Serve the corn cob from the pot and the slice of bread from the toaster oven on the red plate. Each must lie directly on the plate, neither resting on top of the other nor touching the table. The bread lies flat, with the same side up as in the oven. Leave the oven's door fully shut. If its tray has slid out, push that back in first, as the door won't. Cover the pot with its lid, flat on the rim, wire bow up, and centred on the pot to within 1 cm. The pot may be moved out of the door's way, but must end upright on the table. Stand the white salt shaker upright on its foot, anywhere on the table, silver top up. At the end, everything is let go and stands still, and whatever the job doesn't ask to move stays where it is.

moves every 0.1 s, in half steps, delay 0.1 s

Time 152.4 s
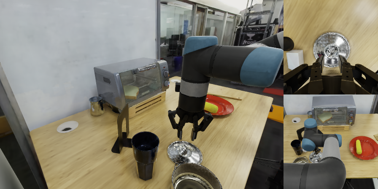C524 R537582340500600500598500483031

R502528499500542500489
R500536500500554500500
R502538499500558500500
R502534499500552500500
R501532498500534500500
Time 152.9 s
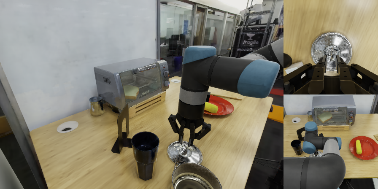C524 R537588340500600500586500450020

R500536500500520500500
R500534500500506500500
R502530499
R501516498500500500480
R501506498499500498480
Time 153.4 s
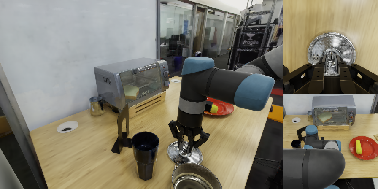C524 R537595340500600500580500439019

R500500500499500498482
hold
hold
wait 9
R500478500
R500456500
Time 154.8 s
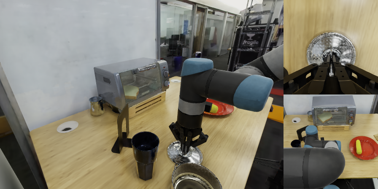C524 R537595340501600500580499439004

R498422501
R498402499
R487402483501504502497
R476418468
R467442445501508502497
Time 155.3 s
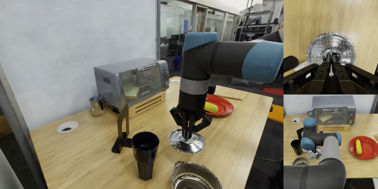C524 R536578338501600500579499438004

R465454431501508502497
R479482402501510502497
R492502383500508500497
R507520379500508500497
R512526388500508500497
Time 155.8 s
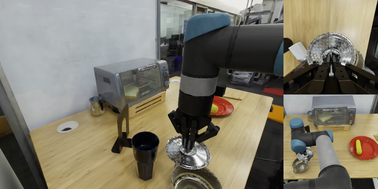C524 R531573318501600500575499433004

R512532423
R506534452
R501532483
R502530491
R501520498
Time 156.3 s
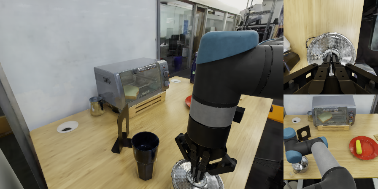C524 R532580305500600500573500431004

R501508498
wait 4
R502502499
R502506499
R500504500500500500517
R500502500500500500517
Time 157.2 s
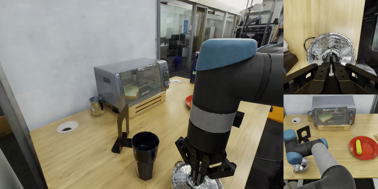C524 R533582305500600500573500431004

R500500500500500500516
hold
R500478500
R500456500
R496440520
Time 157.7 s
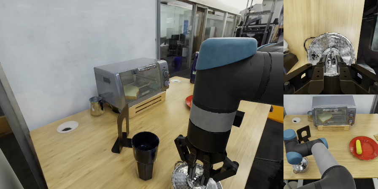C524 R533580305501600500573499431020

R491442538502500501500
R482444579503500503510
R477444605504500505510
R474442629504500505509
R474442633
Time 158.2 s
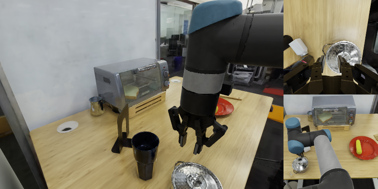C524 R530567320499600501573502431030

R472442636503500503500
R473442638
R472440636503500503500
R473442638503500503500
R472442636506500505500
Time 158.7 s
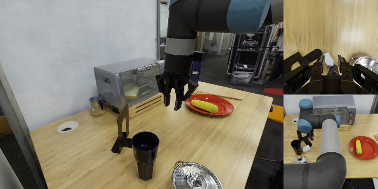C524 R523552354496600504572506431030

R472442636
R472442636503500503500
R473444638503500503500
R475444637504500505500
R474442635
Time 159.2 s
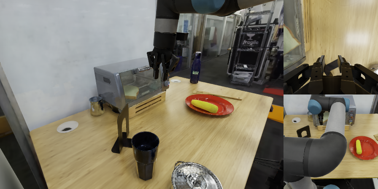C524 R517540382493599507572510432030

R474448629503500503500
R474452623
R476470599503500503500
R476484580
R479508548
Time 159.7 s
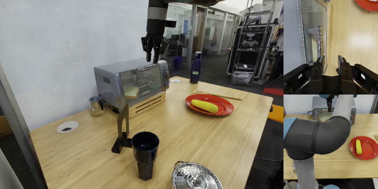C524 R511530409490599509572513432030

R481518533
R489516514
R494506508
hold
hold
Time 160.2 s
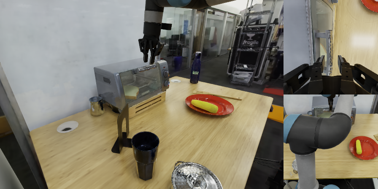C524 R508532414490599510572514432030

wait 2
R497520503
R495538506
R495550506
R497548503
R511534488506502506492
R524522476512502513492
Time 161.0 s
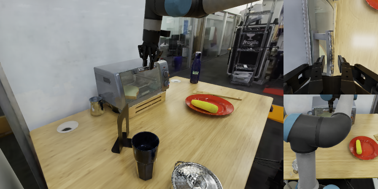C524 R507540415490599510572515432030

R542516458522500523493
R550520451525500526500
R563532439531500534500
R570542435537500539500
R568554435539500540500
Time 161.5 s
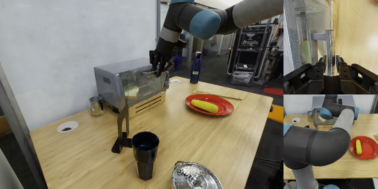C524 R517546405470591528566541437022

R562558444539500538500
R551562453534500536500
R544562459533500532500
R536566466527500527500
R532572469524500524500
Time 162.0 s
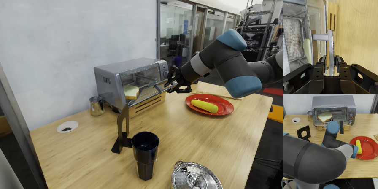C524 R530560393447567551549574454022

R526576475519500521500
R523578478516500518500
R516578485513500515500
R513578488510500512500
R508568493506500506500
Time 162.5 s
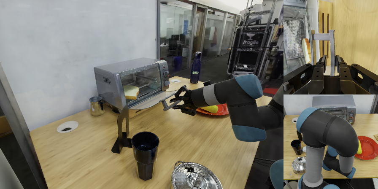C524 R535578388437550560536587465022

R507560496504500505500
R503548497
R501542498503500503500
R500522500
R500510500
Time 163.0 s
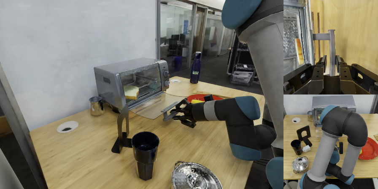C524 R536590388435546561533589468022

hold
hold
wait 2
R512492490494500494500
R525486478488500489500
R527470477485500484500
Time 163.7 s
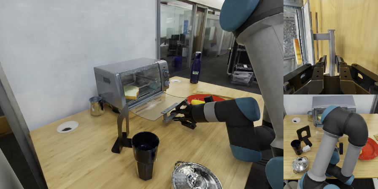C524 R537590387436549560535587466022

R518462482483502480500
R501440496489500485500
R492426500493500490500
R478428511505492490500
R469436516514486485500
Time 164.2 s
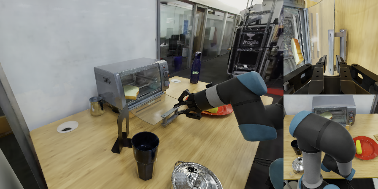C524 R538577385443561554545579458022

R458458525530474476478
R452470529539468469478
R445480533547460463481
R442480536549458460500
R439480539550456458500
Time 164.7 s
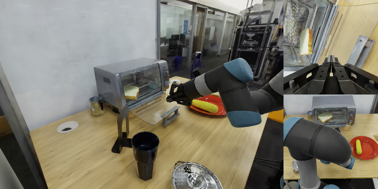C524 R528570391443559558567573492001

R438482538550456458500
R438482538550456460500
R438484538550456460499
R441482539550456460499
R438482538552456457499
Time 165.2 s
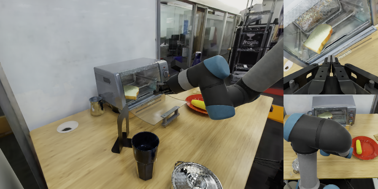C524 R514565400440554560580541543001

R439486539547462463499
R437492542543466468499
R433502554530478482499
R427508562523486493499
R439512554513494500499
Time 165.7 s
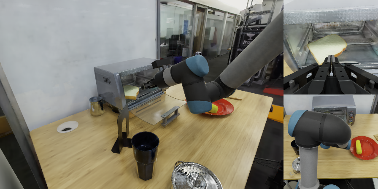C524 R499563410437548561570503571001

R456512541509498502499
R479508519
R490506507
hold
hold
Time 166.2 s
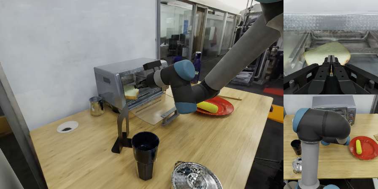C524 R492564417436544562569500572001

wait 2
R489504512501498502499
R477508522
R458512540504500505499
R446514550504500505499
R444516550504500507499
R453514544
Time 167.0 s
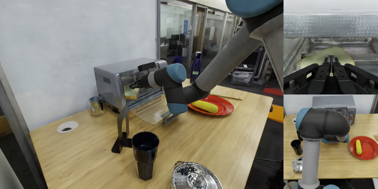C524 R484566424434541563569500572001

R462514534503500503499
R469512530
R482516516499500498499
R492516509494500495499
R500512500494500495499
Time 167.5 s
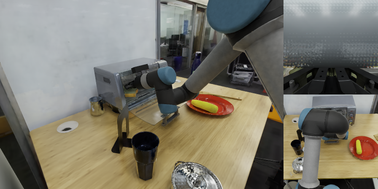C524 R477570431433540563569500573001

R500506500
R512502490
R521504479
R531504472
R533504471
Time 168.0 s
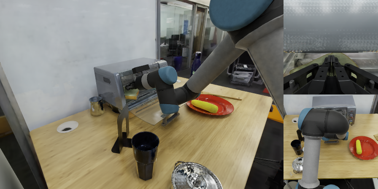C524 R479570429434541563569500573001

R535504471497500497499
R536504468
R534506469494500495499
R533506471494500494499
R520502483496500495499
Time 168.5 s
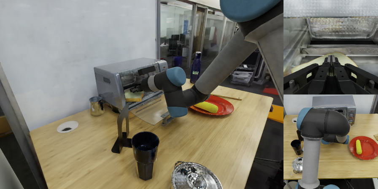C524 R486571422435544562569500573001

R510498493
R502496499
hold
hold
R502496501
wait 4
R486504510498500499499
R472508523
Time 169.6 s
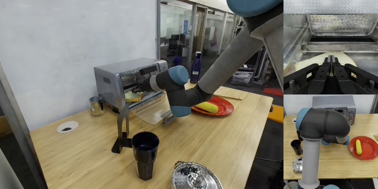C524 R488571421435546561569500573001

R461512531497500497499
R463514530497500497499
R477520520
R490524507
R506520492497500497499
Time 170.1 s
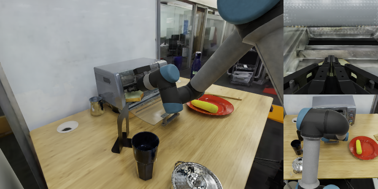C524 R481573426436548560569500573001

R514512485494500495499
R523504478494500494499
R524500476494500494499
R526500475494500494499
R526500475494500494499
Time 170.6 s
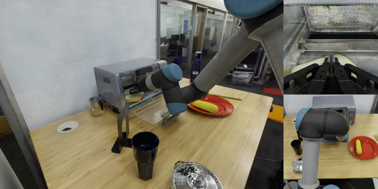C524 R486575421438554558569500573001

R525500478494502494499
R521500479494500494499
R514500490
R507502496
R502502499
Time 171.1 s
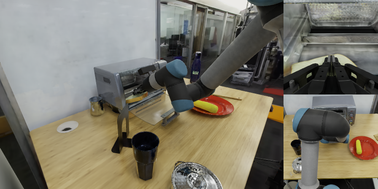C524 R490574418440558556569500573001

hold
hold
R501488498
R505472494
R524456476502502501499
R542452460
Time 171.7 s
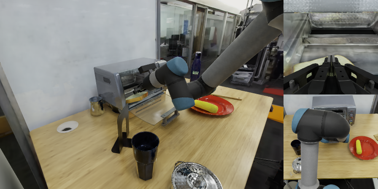C524 R491571417441558556569500573001

R557448445504502505499
R560444442502500506499
R549458454495504512539
R536472466488508514539
R518494484476516524538
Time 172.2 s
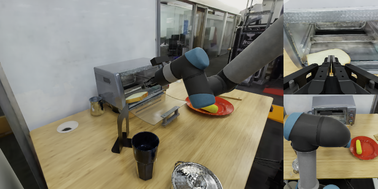C524 R502561406439555557570504571009

R512502490468522531525
R507510496458528540513
R508512493453530544500
R508516493449532547500
R509516495449532547500
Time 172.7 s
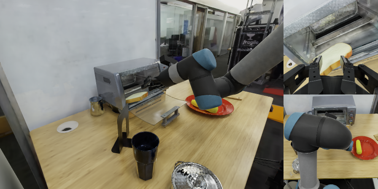C524 R505562403434553553575543549040

R507518496449532547500
R507516496449532547500
R506518494449532547500
R509518495449532547500
R509516495454528541500
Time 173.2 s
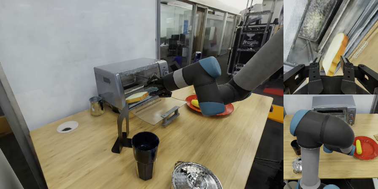C524 R507565402428548550558581506040

R507514496459526537500
R503510497472518525500
R501510498481512518500
R502506499492504507500
R502506499
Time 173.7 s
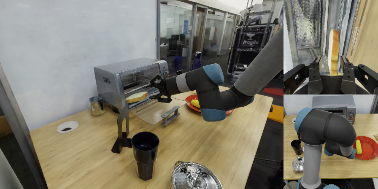C524 R508567401425544550537590477040

hold
hold
hold
R494504494502512499489
R487504485503522497489
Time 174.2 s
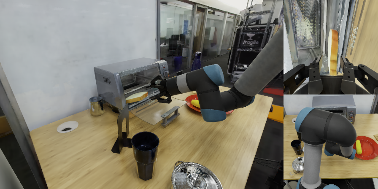C524 R508567401426544551536590476040

R477504473509538495490
R471504467510546493500
R468504462513552494500
R468504462513552494500
R472504469511542495500
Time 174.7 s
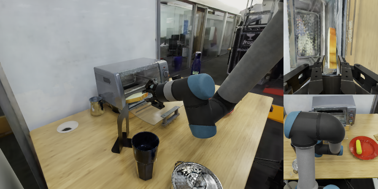C524 R502568394452541577531591471029

R475504478507534496500
R480508502504518499500
R481514520502508499500
R483516532
R484514530
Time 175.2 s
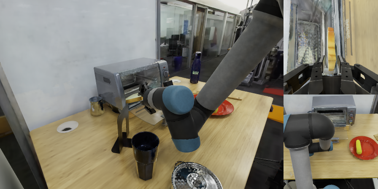C524 R498570394465539585528591470029

R489508518500500500471
R496504507500500500471
R499502502500500500474
R498502501500500500488
R498500501500500500490
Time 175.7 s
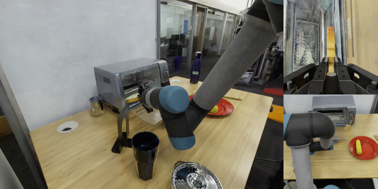C524 R497571397465539585528591469010

R498500501500500500490
R498500501500500500490
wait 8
R512482498
R522462497
R541440490
R551432482
R574442463
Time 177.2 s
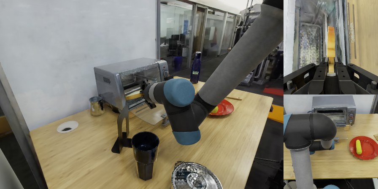C524 R501564395465540585528591469010

R587454449
R603470452
R609476465
R622492496500504500490
R631502519500508500490
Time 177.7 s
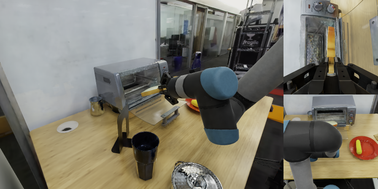C524 R522557387466540585528591469010

R637512546500510500490
R636514555502508499490
R634516562502508499490
R633518560502508499490
R635518559500510500490
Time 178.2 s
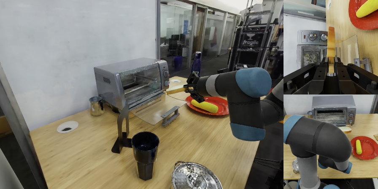C524 R553560398471540587526591467010

R635520559500510500490
R635520559500508500490
R635520559499508498490
R635520559499508498490
R633520560499510498490
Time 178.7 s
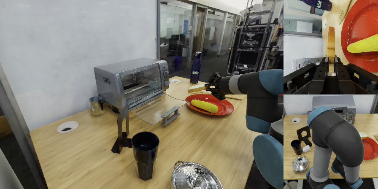C524 R584565412478540589524590465010

R619524554500508500490
R604522548500506500490
R572534532
R551542522500504500490
R521552508
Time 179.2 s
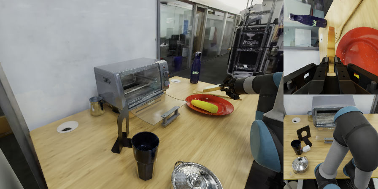C524 R607571423482541590522590463010

R509550503
R502542499
R502532499
R502516499
R500506500
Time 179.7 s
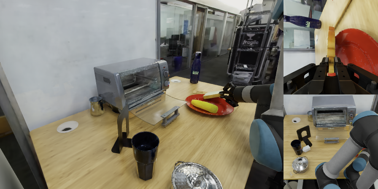C524 R609581423483541590522590463010

hold
hold
R502498499501500498520
R502498499501500498520
R502498499500500500520
